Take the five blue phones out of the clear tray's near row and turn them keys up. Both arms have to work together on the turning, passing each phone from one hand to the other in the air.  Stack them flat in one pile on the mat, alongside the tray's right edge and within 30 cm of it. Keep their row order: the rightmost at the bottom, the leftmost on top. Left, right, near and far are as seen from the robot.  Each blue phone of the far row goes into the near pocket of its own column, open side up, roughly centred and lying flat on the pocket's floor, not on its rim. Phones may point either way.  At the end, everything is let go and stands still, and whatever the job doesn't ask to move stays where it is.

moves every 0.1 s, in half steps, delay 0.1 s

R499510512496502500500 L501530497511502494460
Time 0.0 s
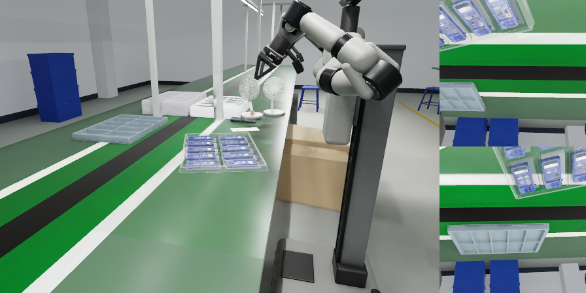C519 R562524625444583506481495402089e654522648 L534526510449584519471504404089e604523446

R498520526491504500500 L501556493522504490460
R498524530489506501500 L502566487524502489460
R499524532489506501500 L500562491524502489467
R496526531488504502500 L496566497526504489483e517560516
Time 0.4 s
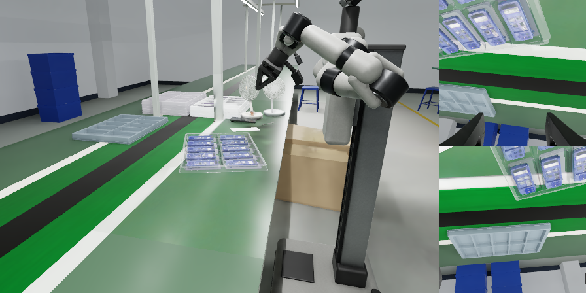C519 R561528628443582502479489403089e655525647 L534539509457584533468520407026e609530448

R496522531489506501500e502528495 L495556498523504492495e509560518
R497522529489506501500e498528496 L486542508523504497500
R495518528492504502500 L481548515524506494500
R495520525492502502500 L484552517521508493500
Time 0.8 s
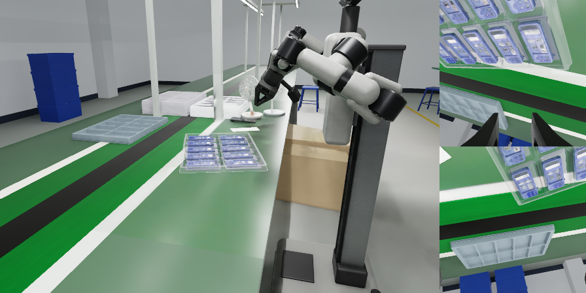C519 R560533634443582497477480405089e655529646 L533553511466581548467538414020e610540451

R494522526491504500500 L478538527518506495500
R492518527490504503500 L472536540518506495500
R492520527489504501500 L471540547517508493500
R495512521494504501500 L478518527511504499500
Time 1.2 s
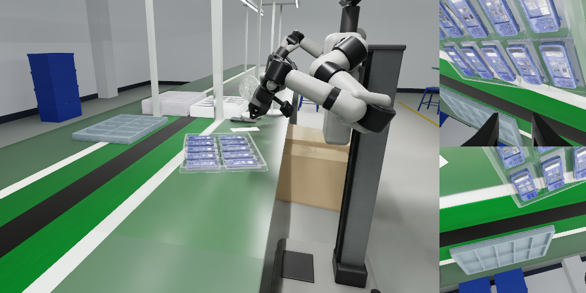C519 R558538638443582492475473407089e655532646 L530564519475577559464549421020e606546454

R494512519494502501500e492520498 L478508530507502501500
R491520521490502503500e487522498 L471514547505502497500e465488494
R488522529492504502500 L471522561506504494500e455482492
R494508519494502501500 L479508536
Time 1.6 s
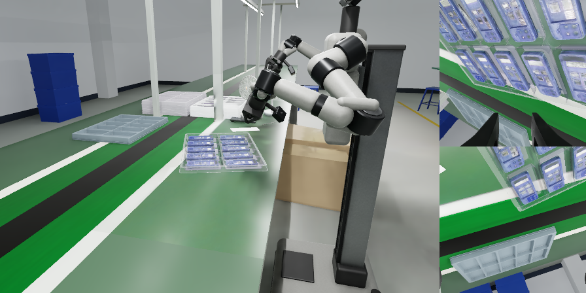C519 R556541642442581487475467409089e654534646 L526569527479575563464554424020e600548455

R493512517494502501500 L482506539
R488520520492502502500 L477510555497500499500
R485524524489504501500 L480514568e445482502
R492512515494502501500 L475502534
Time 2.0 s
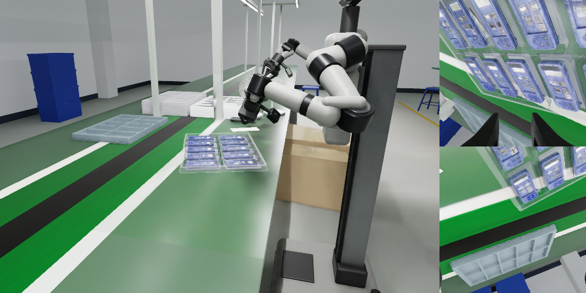C519 R554545645442580483474462411089e652536646 L524572539482575564463555425020e592545455

R491512516494502501500 L479502536494496501500
R487520518491502500500 L478510553490496498500
R485524522488502499500 L478510564489496501500e447510533
R490510515 L471498534493494504500e470518529
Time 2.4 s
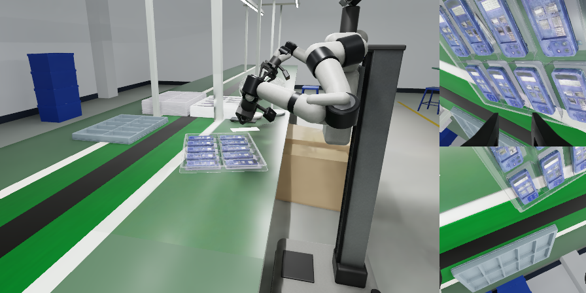C519 R551549647442579478473457414089e649537646 L522575549483579559464551422020e584544458

R490510515496502500500 L477498542496494502500
R483518516494500501500 L479508554491492500500
R481526519491500500500e489496508 L486508571490492498500
R490512515494502501500e499490507 L480498543492494502500
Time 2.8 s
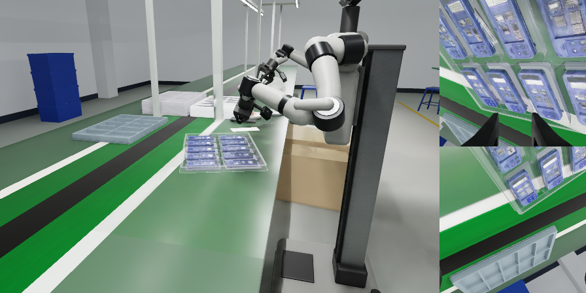C519 R548552649442577474474452416089e647538647 L521577560483582555467548419020e578548465

R489514513495502498500 L480500543492492502500
R483524514492500498500 L484510554488490502500
R477526517490500498500 L493512572488492499500
R486506512 L485500544494494501500e480520547
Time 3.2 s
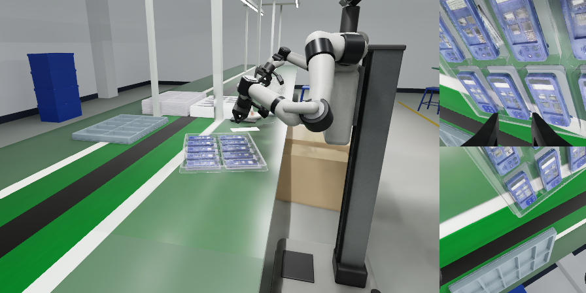C519 R545556651442576470474448419089e644537649 L520580571481586548470542414020e572551474

R488508511496500500500e496486509 L485500544492490502500e482520551
R482518512493500499500e490480512 L490510558487488500500
R476526515492500498500 L501512574487490498500
R487518509 L492500545491492500500
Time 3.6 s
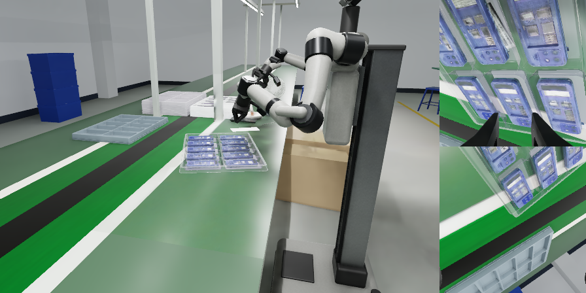C519 R541559653443574465475444421089e641535651 L520582582479589541475535410020e568554484

R483506511496500500500 L491504543489490501500
R476512511493498499500e483474516 L494514556485486501500e471490552
R474522511492498498500e480468518 L506516574486488499500e466486564
R486512512 L494498544491492500500
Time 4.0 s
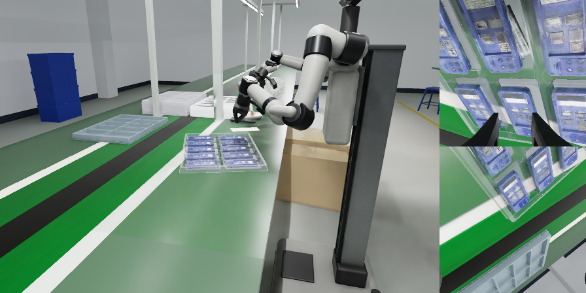C519 R537562653444573460476439424089e638532653 L521586593478592531481528406020e565555495

R482506509497500499500 L492500540489490501500
R477514508495498498500 L499514553485486501500
R473518510494498497500e471456518 L512518573484486500500e472478574
R481504510e483458516 L504502550491490500500e468466542
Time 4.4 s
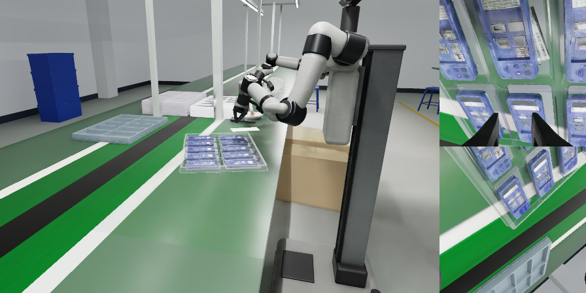C519 R533566653446571455476435427089e633528655 L522589604477595521490519402020e561554506

R485500515503498496500 L493498542490490503500
R482508512500498496500 L497510554487484500500
R478510510495496496500 L515520569483484498500
R481498508 L513504550490492498500e485468556
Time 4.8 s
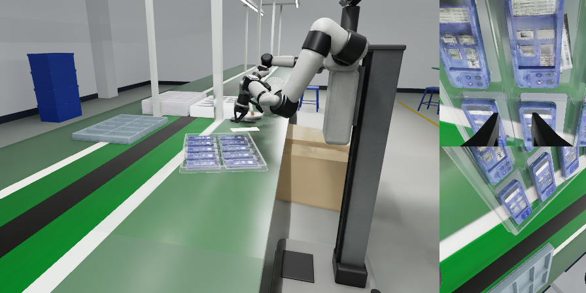C519 R530568656450573453475436427089e628522657 L522592614475596510498510401020e558549518

R486496499497498499500 L506510540491490500500e483462548
R490504498497496495500e476486502 L497522540489488501500
R492510502499496494500e473486501 L505526547491490500500
R492502502500496496500 L508514545494492501500
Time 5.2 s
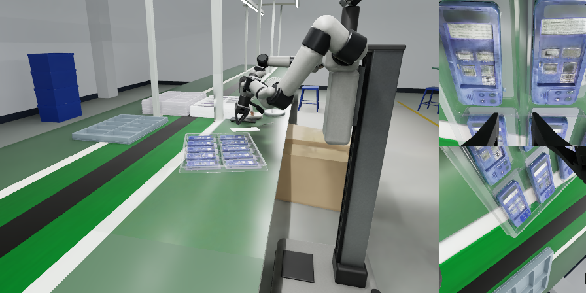C519 R529569655453573450475435428089e623521657 L523597621474597500505502400020e556544529

R492496502 L504506529e494470535
R500500500498498496500 L500512513e488472516
R508506498499498494500 L490514503
R507506501501498493500e496482502 L489518501
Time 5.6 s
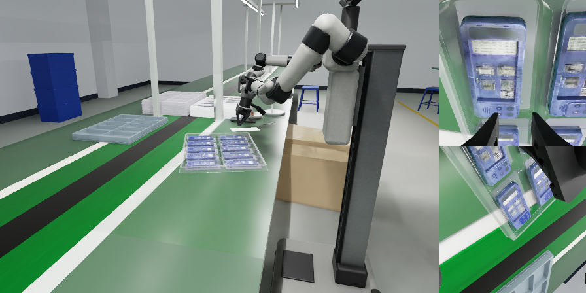C519 R528568655455574449475435428089e620519656 L523600624474596499506500400020e557541535

R505502502e497478504 L495516503
R504498507 L497510506
R503498510503502496500 L496508505e491478509
R505502504 L495510503e491476509
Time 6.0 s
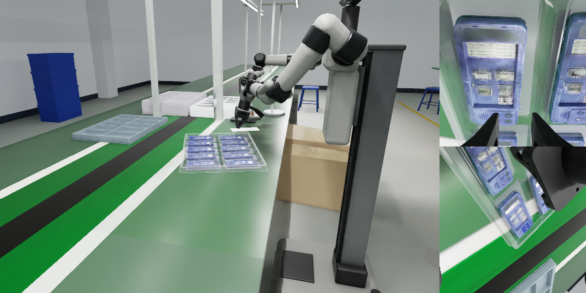C519 R529568654458575449475436428089e620517657 L523603625474597499507501400020e556540536

R503502505503500496500 L491508500
R506506503 L494506501
R505506504 L497502504
R505508504 L497498504
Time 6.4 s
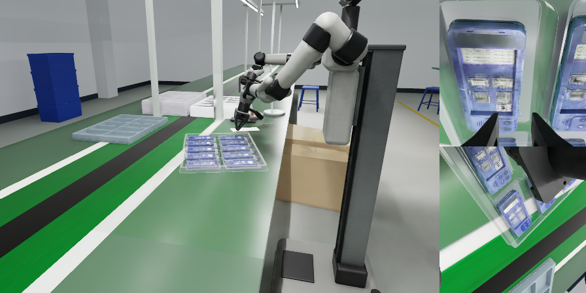C519 R529567655458575449475436428089e619517657 L522605624474596498506500400020e556538537

R505508504 L497498504
R505508504
R504506503
R502504504
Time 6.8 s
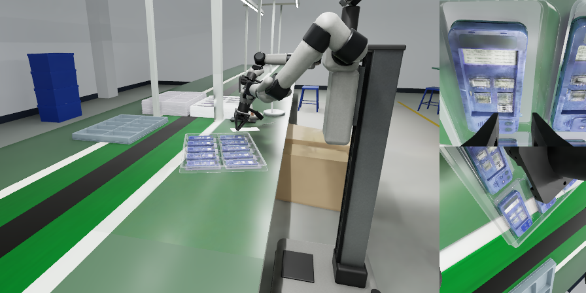C519 R529568655458575449474437427089e619517657 L522605625474596499506500400020e556538537

hold
hold
hold
hold
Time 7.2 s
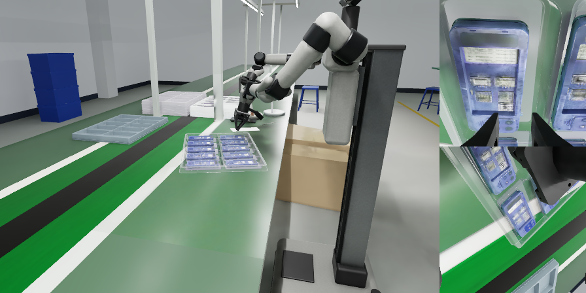C519 R529568655459576449474437427089e619517657 L522605625474596499507500400020e556538537

L498518496499502498500
L496534493499504498500
L496528493
L498522496500506500500
L498522501501508502500
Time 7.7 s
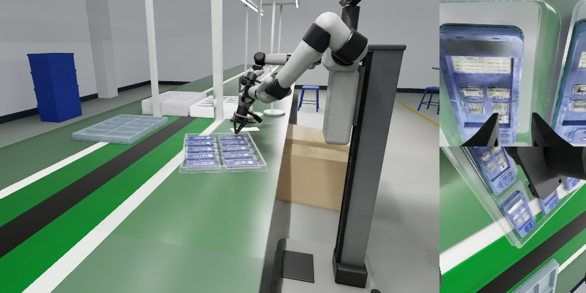C519 R529568655459576449474437427089e619517657 L521609624474597499504501400020e556538538

L498524496
L500522496
L500516500
L500514500
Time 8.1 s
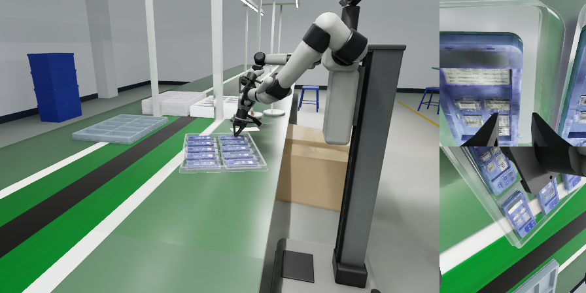C519 R529568655459576449474437427089e619517657 L520613624474596500503501400020e556538539

L500514500
L500514500
L500514500
L500510500
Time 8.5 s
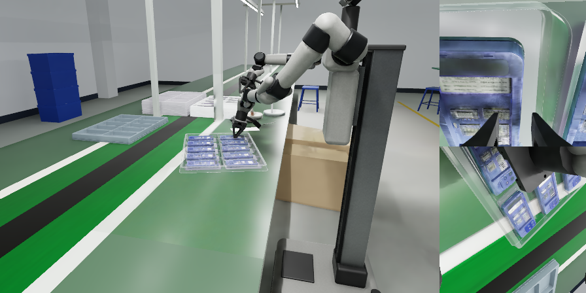C519 R529568655459576449474437427089e619517657 L519615624474596500503501400020e557538540

L503506501
L503504501
L502504499
L504504498
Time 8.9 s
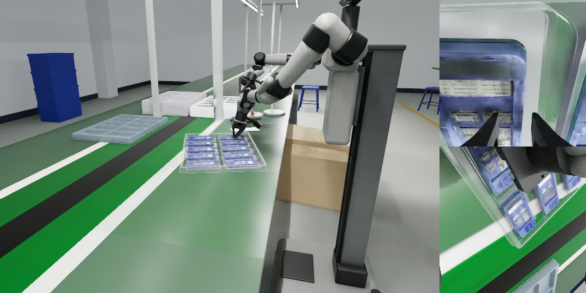C519 R529568655459576449474437427089e619517657 L519616624474596500503501400020e557538541

L504504498
hold
hold
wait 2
L500500500500502500479
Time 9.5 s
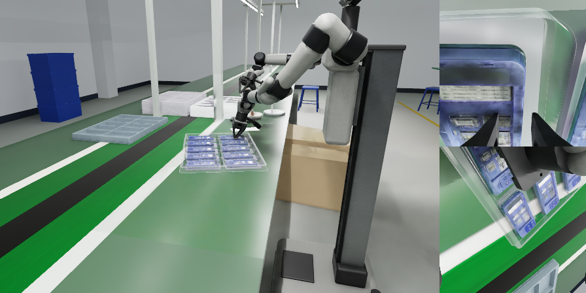C519 R529568655459576449474437427089e619517657 L520616624474597500502501400020e557538541

L500500500500502500480
L500500500500500500493
L498498501
hold
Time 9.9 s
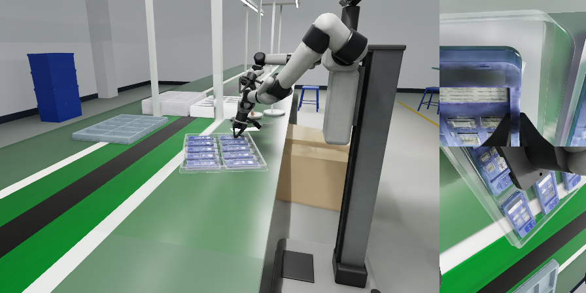C519 R529568655459576449474437427089e619517657 L520616624474597500502500400005e557539539

hold
R499508485495500498500 L499484498504500498496
R498514471490502498500 L498468496510500497496
R496518463484504500500 L501460497521498493496
R495518466481504499500 L495462491528496489496
R496518463478504498500 L495468482534494487496
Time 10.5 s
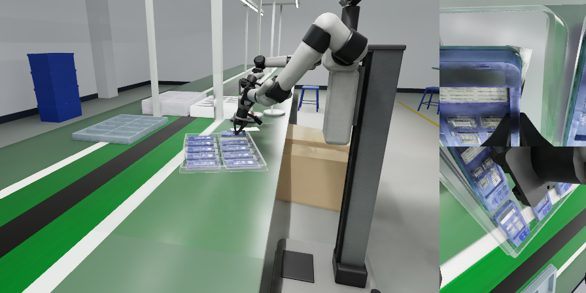C519 R529572649459571443472430434089e619519656 L521608625479597515501515401005e555541531

R494516463477506499500 L497476472534494487496
R495516466478506498500 L504480469534494487496
R495518466478506498500 L510484468534494487496
R493518465478506498500 L511486465534494487496
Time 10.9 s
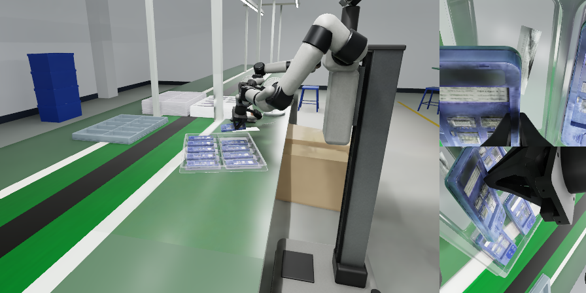C519 R529575642459562433468421447089e618522655 L522602621486591538506540408005e555545515

R493516465478506498500 L511486465534494487496e525532428
R493514465478506498500 L512486467533496485496e529532432
R495514464478506498500 L519488467534498484496
R492514464478506498500 L520488469535498486496
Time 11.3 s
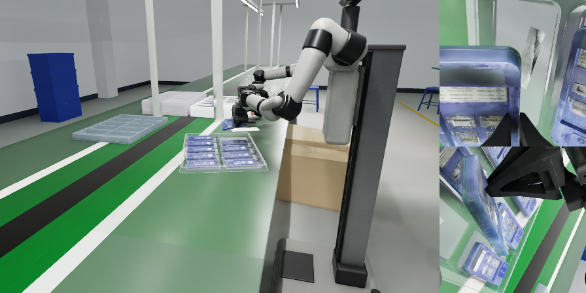C519 R528578634457551425466415461089e617526654 L523597615492580560513561422005e560551502

R494514463477506499500 L516486466534496487496
R492512464477508499500 L516484466533496485496
R492512464477508499500 L518482470535498486496
R492508464477506499500 L518484470535498486496
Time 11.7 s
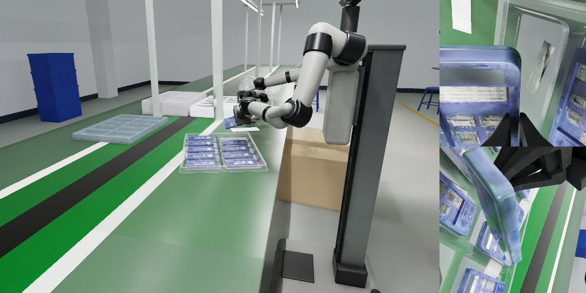C519 R527581627456540420463410476089e617531652 L526592610497562578521577440005e565554491

R492506464477506499500 L518484470535496486496
R489502463477506499500 L519480472535496486496e540520469
R489502463477508499500 L519478472535496486496e539520475
R489498463477508499500 L522476477534498484496
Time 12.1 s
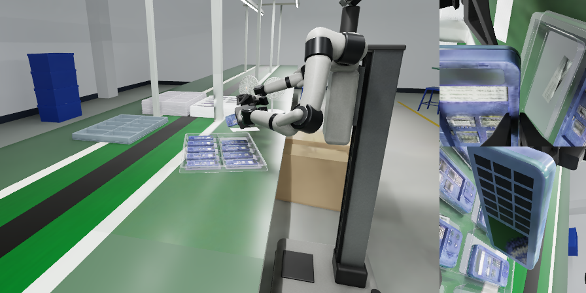C519 R526582619453528416461408491089e616535650 L529588604499540591529588462005e572557485

R491496462477506499500 L522474481535498486496
R487490464477506499500 L514474497534496487496
R487488471479506500500 L511482508527498488496
R490490478487504500500e503520489 L507486512522498490496
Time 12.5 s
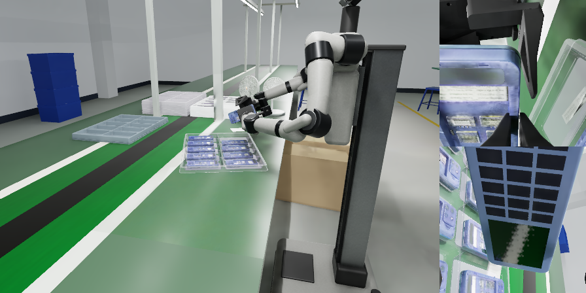C519 R524581612451516414459409506089e616538648 L533584602501520598537591481005e577560483

R493492488491504500500 L500484509515498494496e513516516
R496496488 L501490506509498495496e510512510
R493494488 L501496506
R492492486 L503496505
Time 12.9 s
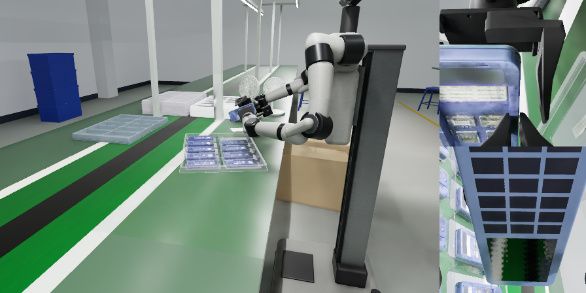C519 R523581610449513415459409510089e617540647 L533582603500513599539591488005e578562485

R495494487 L501494506504500498496
R497492486 L503496505
R496496488 L502494508505500497496
R500498491 L503496505
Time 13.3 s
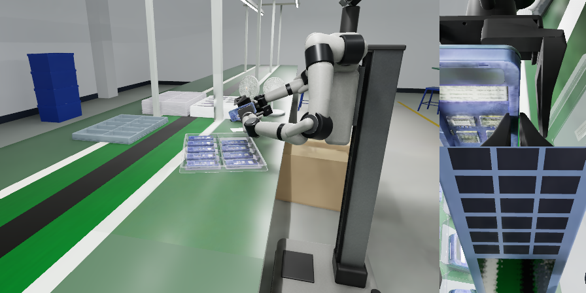C519 R522580607450512415459409511089e617540647 L532581604500512599539591489005e579562486

R500498496 L504498503
hold
L504498503
hold
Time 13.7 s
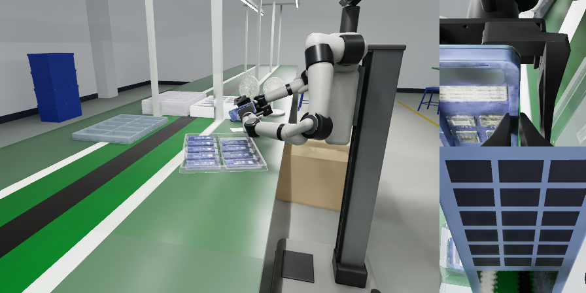C519 R522580607449512415459409511089e617540647 L533581604500511599540591489005e579562486

hold
hold
hold
R498500501500500500460
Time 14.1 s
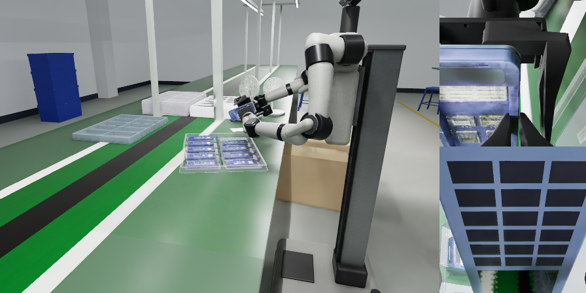C519 R522579607449513415459409511089e617540647 L533581604500511599540591490005e579562486

R498500501500500500460
R500500500500500500460
R500500500501498502460
R500500500500500500460
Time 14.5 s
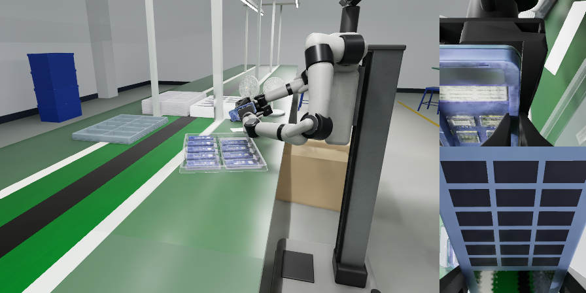C519 R522579607449512415459409511054e617540647 L533581604500511599540591490005e579562486

R500500500500500500460
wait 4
L498498501500500500516
L500498500500500500516
L500500500500500500513
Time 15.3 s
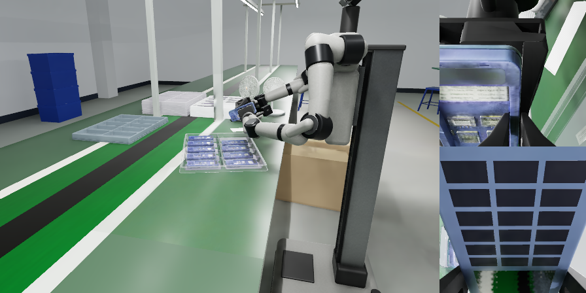C519 R522579607449513415459409511054e617540647 L533581604500510599541591490018e579562486

hold
hold
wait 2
R505500522507498501490 L496504488492500502500
R510502544513498500490 L495504478487502505500
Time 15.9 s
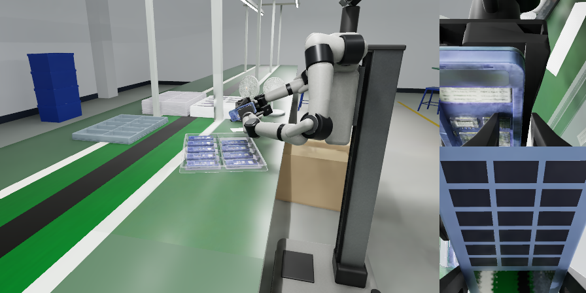C519 R523580607450513414459409510054e617539648 L533580604500510599540591490020e578561485

R508502562526496497490 L493506470472502508500
R505500565538494498490 L490508469463502511500
R496498561540494499490 L491508475461504512500
R491502559540494499490 L495520482460504510500
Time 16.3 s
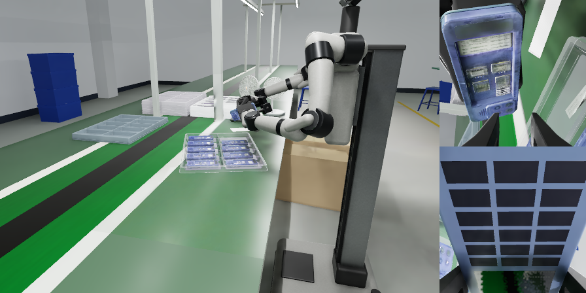C519 R524581619453533418457410488054e616534650 L531581599500531595534589470020e576557480

R485506556539494497490 L495528491460502510500e489488497
R480506561539494497490 L495530498461502512500e489496508
R475504554538494498490e474492498 L495530503461504512500
R469504548538494500490e469498494 L496524509464504513500
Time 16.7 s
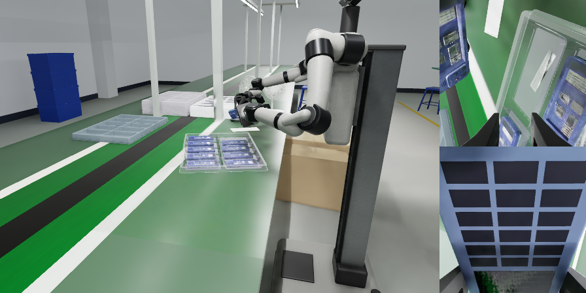C519 R521584631458557429456419461054e612529652 L530588598499556583528579446020e573555480

R472512540538492498490 L490520512465502514500
R470514541537492496490 L494522510462504514500
R465508544536494499490 L493522508461504512500
R463506540537492501490 L488524507462502514500
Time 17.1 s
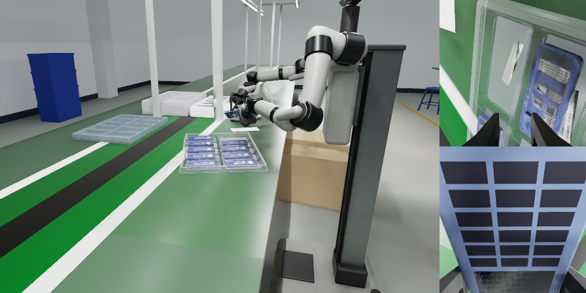C519 R516588641462575446456434439054e606528650 L530593600495575565520565427020e568553485

R464512539536492499490 L489526508462502514500e482502543
R464516535536494499490 L491524509461502512500e483504548
R462518531536494499490 L491522509463502511500
R462520534536492499490 L493522508464502513500
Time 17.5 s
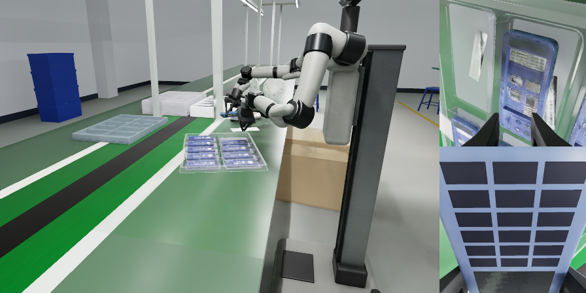C519 R511593650467589468458456420054e598528647 L528598602489589543513545412020e564553494

R461522532534494500490 L488522504462502514500
R460524524534494500490e463488481 L490522503462502514500
R465532519536492499490e470492482 L487520500462502514500
R470536516536492499490 L488520499464502513500
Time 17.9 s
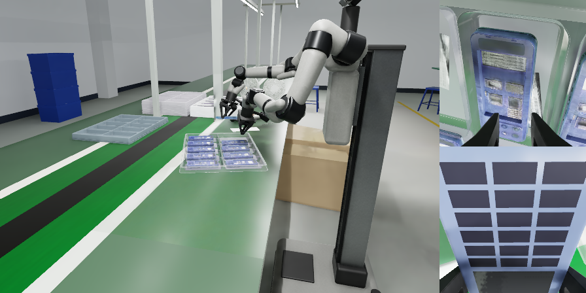C519 R505600658471595492462481410054e592527643 L527604602481596519509521403020e560551503

R480520506519496501490 L491510500477500508500
R490522498516496500490 L493508499483500507500
R494530506521498500490 L491514496480500509500e481476528
R496536502521496498490 L493516495479500507500e479470529
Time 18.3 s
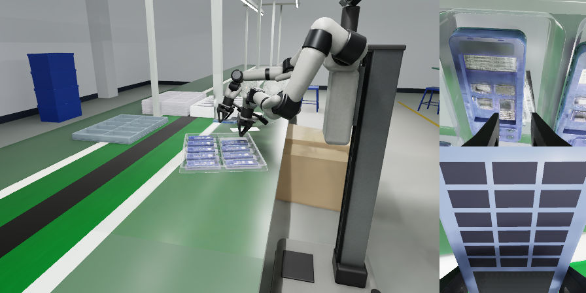C519 R502605661470595506463495407054e590529641 L526608602476597504508506400020e558549510

R497524495511496499490 L492502498487500505500
R494516492 L493500499
R495514498 L495506496
R496516493 L496510493e488482502
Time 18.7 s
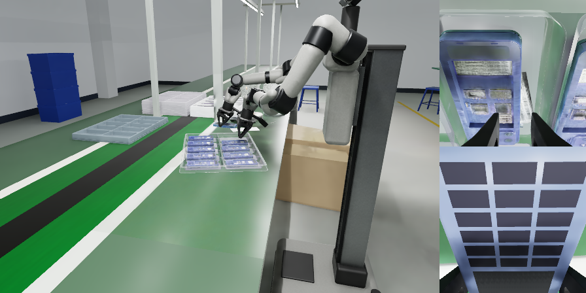C519 R502609661471595511465500406054e589531639 L525609602474597499507501400020e555546513

R496514493 L496508497e486478503
R497514495 L493504499
R497514495e489488497 L493504499
R496512493e488486495 L500506500
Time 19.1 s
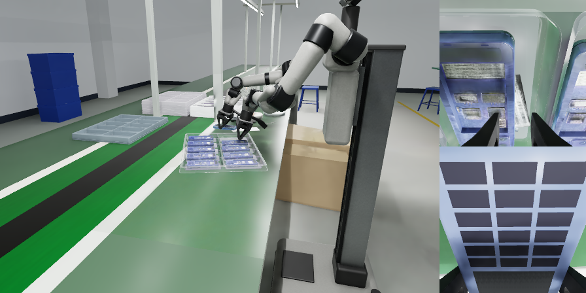C519 R503613661472595512465501406054e588531638 L524610601474597498508500400020e554544513

R493504495 L500506500
R487496498 Le490484503
R491496496 Le490484503
R493496495 L496496502
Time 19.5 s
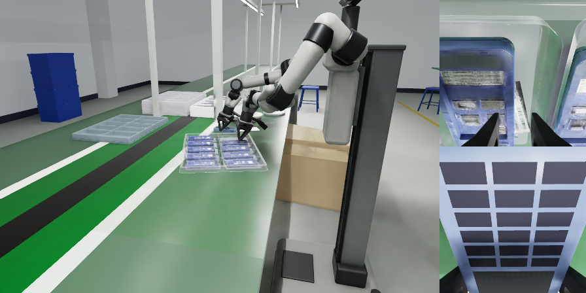C519 R503614660472595511465500406054e587530638 L525611601474597498507500400020e554543514

R494496497 L496496502
R494496497
R494496497
R494496497
R495496496
R496498497
